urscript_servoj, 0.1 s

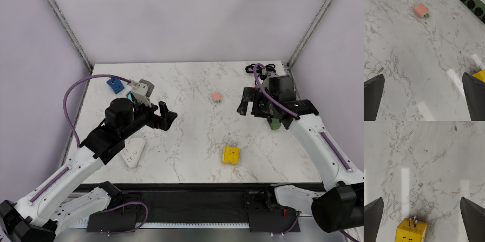R joints 8 71 62 -38 -4 14, 319 -231 194, 67 19 -72, 4 -98 -22, 86. L joints -34 55 48 -10 3 -15, 271 96 268, 75 -59 -29, -53 -81 26, 86. Camera -111 15 855, 50 3 -87, 1 -100 -3
servoj([0.1443, 1.2366, 1.0803, -0.6631, -0.0672, 0.2397]) # right
rq_move(0) # right
servoj([-0.5943, 0.9598, 0.8443, -0.1756, 0.0563, -0.2533]) # left
rq_move(0) # left

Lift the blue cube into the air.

servoj([0.0295, 1.3948, 1.2400, -0.7483, -0.1443, 0.0782]) # right
servoj([-0.5130, 1.0038, 0.8294, -0.1317, 0.0059, -0.2602]) # left
